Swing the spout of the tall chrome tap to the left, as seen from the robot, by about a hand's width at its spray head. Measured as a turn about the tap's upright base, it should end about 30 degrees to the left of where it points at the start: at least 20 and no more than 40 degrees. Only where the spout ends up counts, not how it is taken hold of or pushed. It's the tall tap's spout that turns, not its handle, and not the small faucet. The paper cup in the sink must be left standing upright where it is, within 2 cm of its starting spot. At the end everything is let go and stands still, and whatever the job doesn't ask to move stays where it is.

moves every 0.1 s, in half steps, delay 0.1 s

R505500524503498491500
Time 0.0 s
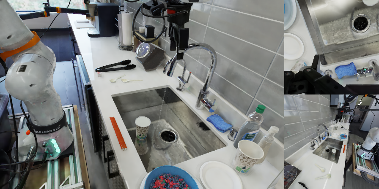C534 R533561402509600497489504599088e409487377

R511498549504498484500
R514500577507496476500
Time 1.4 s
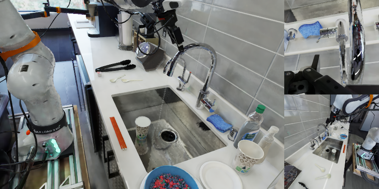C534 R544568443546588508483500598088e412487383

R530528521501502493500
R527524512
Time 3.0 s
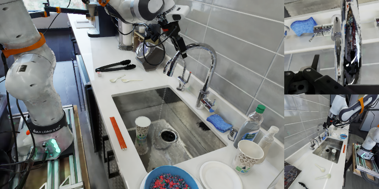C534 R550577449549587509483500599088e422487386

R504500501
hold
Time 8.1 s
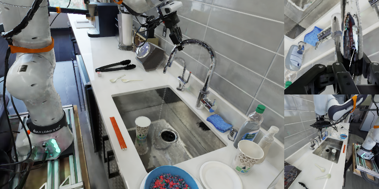C534 R553577470547587483536499593029e442492397

R503500497
R503500497
R503500497499498501515
R503500497499498501515
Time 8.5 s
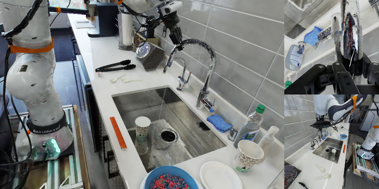C534 R553577470547587483536499593029e442492397

R503500497499498501515
R497502500501500501507
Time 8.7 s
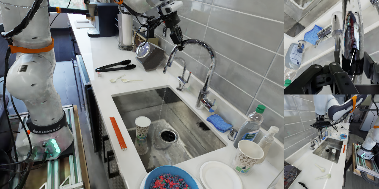C534 R554577469548586482535500594040e442492397

R489504506
R487502507
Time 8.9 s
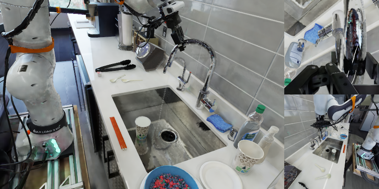C534 R555577468547586482534501594044e442492397

R487502507
R489502506
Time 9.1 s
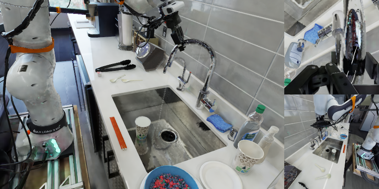C534 R555577469547586482534501594044e442492397

R489502503
R490502502
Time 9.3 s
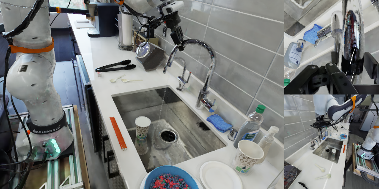C534 R554577469547586482534501594044e442492397

R493502499
R483480500500502500540
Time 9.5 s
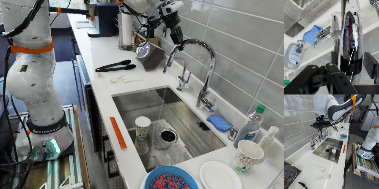C534 R554577470547587483534500594044e442492397

R475460503500502500540
R459430508500502500540
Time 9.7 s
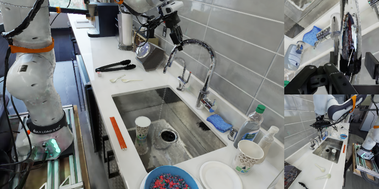C534 R553577471547587483534500594052e442492397

R448406508499502499530
R446398507496500499520
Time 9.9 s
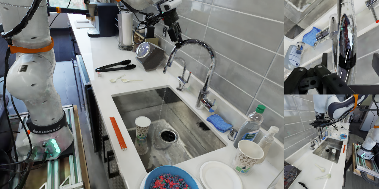C534 R551573472547587484535499594072e440491396

R448400505496498499511
R466430501
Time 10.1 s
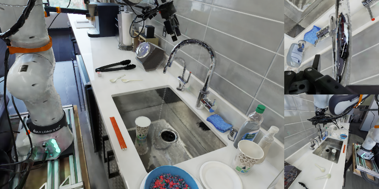C534 R547565473547587484535498594087e436490396

R483460495
R494484492
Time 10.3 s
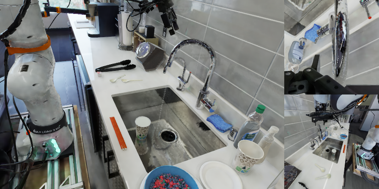C534 R543560474548586484535498594088e433490395

R501496490494498503500
R503498491496498504500
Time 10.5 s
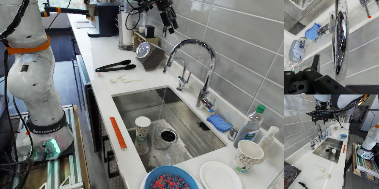C534 R543559474548586484535498594088e432489395

R501496493
R503496494
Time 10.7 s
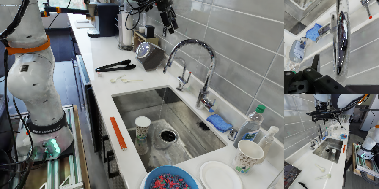C534 R543559474548586483535499594088e432489395

R506496497
R504496498
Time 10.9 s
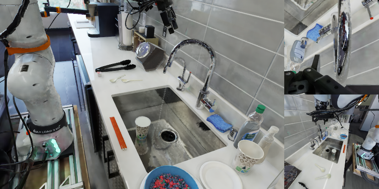C534 R543559473547587483534500594088e432489395

R503498500
hold
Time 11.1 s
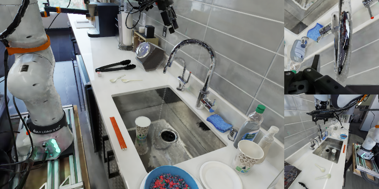C534 R543558473547587483534500594088e432489395

hold
R501502501
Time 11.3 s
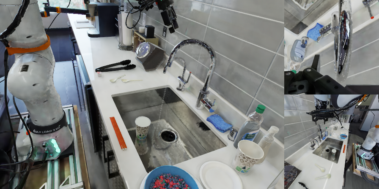C534 R543558473547587483534500594088e432489395

hold
hold
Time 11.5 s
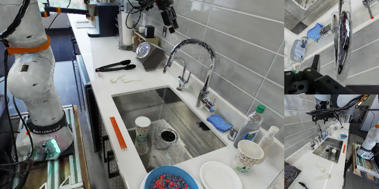C534 R543558473547587483534500594088e432489395

hold
hold
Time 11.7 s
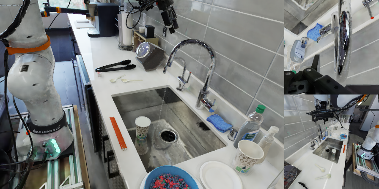C534 R543558473547587483534500594088e432489395

hold
hold
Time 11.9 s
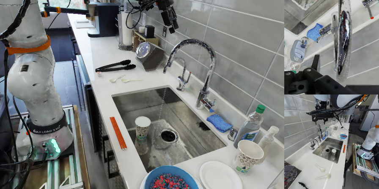C534 R543558473547587483534500594088e432489395

hold
hold
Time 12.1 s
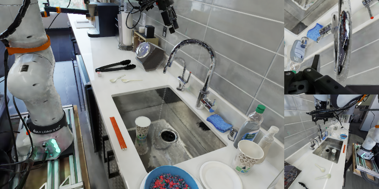C534 R543558473547587483534500594088e432489395

hold
hold
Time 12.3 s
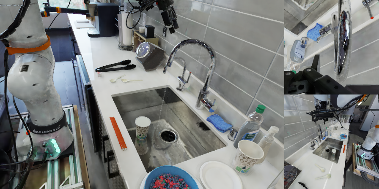C534 R543558473547587483534500594088e432489395

done
